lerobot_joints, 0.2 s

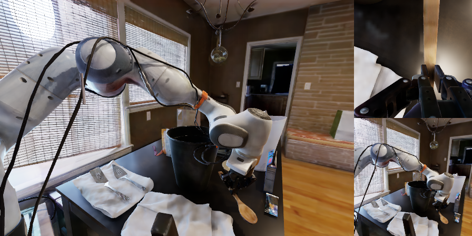R joints -7 45 -29 -89 44 124 76, 642 -305 97, 17 22 -96, 76 -65 -2, 15. Camera 85 -525 510, 70 68 -21, 70 -71 1
{"j1.pos": -6.8, "j2.pos": 44.7, "j3.pos": -28.9, "j4.pos": -88.7, "j5.pos": 43.8, "j6.pos": 123.8, "j7.pos": 76.0, "grip.pos": 16}

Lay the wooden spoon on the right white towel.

{"j1.pos": -6.6, "j2.pos": 43.5, "j3.pos": -29.1, "j4.pos": -89.9, "j5.pos": 43.2, "j6.pos": 123.3, "j7.pos": 76.4, "grip.pos": 0}
